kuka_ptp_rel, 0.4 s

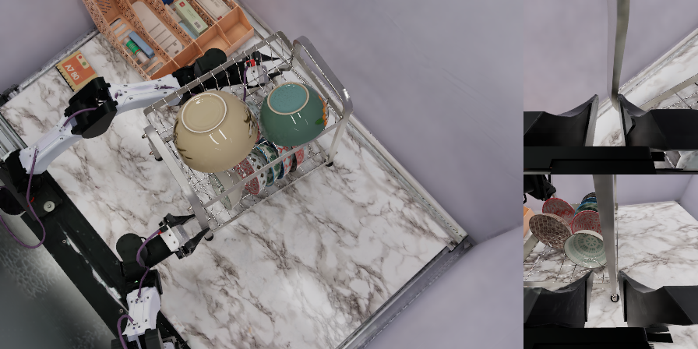R joints 63 80 24 41 68 15, 269 -109 146, 99 -11 -11, -11 -99 -2, 39. L joints -16 147 118 25 11 23, 688 76 144, 87 -48 -9, -47 -79 -38, 34. Camera 222 -401 1592, 16 19 -97, 75 -66 0

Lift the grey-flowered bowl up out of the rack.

R: PTP_REL {A1 6.86, A2 -7.60, A3 0.02, A4 -10.37, A5 -2.97, A6 -6.96}
R: GRIP(38.2)
L: PTP_REL {A1 2.00, A2 -5.89, A3 -7.99, A4 -1.00, A5 9.89, A6 11.80}
L: GRIP(31.8)
